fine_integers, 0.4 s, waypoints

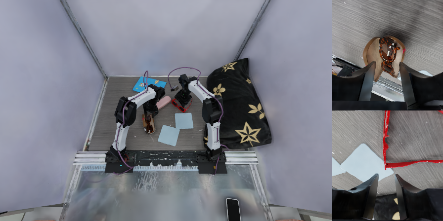R 376 -146 87, 5 19 -98, 78 -62 -8, 37. L 289 124 66, -7 34 -94, 22 -91 -34, 52. Camera -179 -15 954, 50 1 -87, 0 -100 -1
37585,-14617,8698,-26947,-12901,-1870,3673,28911,12417,6630,-27738,-3284,368,5238

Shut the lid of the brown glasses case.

37599,-14612,8722,-26948,-12875,-1871,3754,26604,11592,10139,-30073,-3114,59,8167
